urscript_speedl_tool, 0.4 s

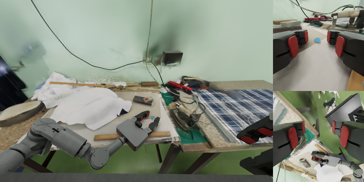R 420 391 156, -12 99 8, -61 -1 -79, 106. L 125 585 481, 68 18 71, 71 5 -70, 77. Base. Camera 608, 0 58 82, 100 0 0

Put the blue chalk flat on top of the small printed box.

speedl(in_tool([0.000, 0.000, 0.000, 0.00, 0.00, 0.00]), a=5) # right
rq_move(0) # right
speedl(in_tool([0.000, -0.001, 0.000, 0.00, 0.00, 0.00]), a=5) # left
rq_move(85) # left
set_base([0.000, 0.000, 0.000])
